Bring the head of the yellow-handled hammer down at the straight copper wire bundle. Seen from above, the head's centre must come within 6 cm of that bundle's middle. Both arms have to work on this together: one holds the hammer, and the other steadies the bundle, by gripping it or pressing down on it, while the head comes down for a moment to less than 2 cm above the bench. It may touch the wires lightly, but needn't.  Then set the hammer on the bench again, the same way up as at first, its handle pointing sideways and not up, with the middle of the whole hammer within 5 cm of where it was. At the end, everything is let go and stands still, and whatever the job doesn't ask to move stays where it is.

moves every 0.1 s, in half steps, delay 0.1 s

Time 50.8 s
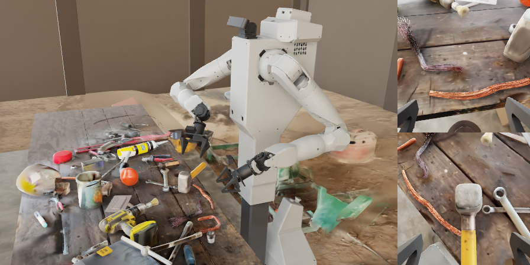C520 R491682661475576440408501539089e478645799 L521701622413547485483500599089e664670683

hold
hold
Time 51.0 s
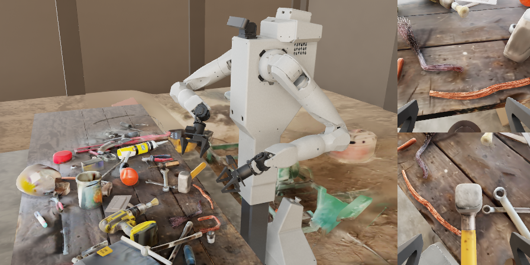C520 R491682661475576440408501539089e478645799 L521701622413547485483500599089e664670683

hold
hold
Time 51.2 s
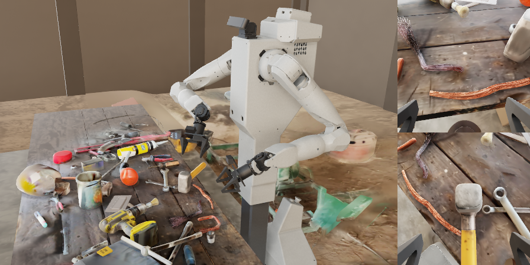C520 R491682661475576440408501539089e478645799 L521701622413547485483500599089e664670683

done
